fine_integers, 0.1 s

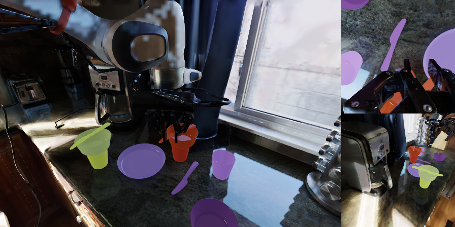R 522 -131 184, 4 -3 -100, -45 89 -5, 32. Camera 204 -396 487, 68 57 -47, 64 -77 0
52222,-13136,18361,-7151,30208,-608,3182

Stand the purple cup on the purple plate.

55671,-16402,17470,-8447,29823,-1227,3190
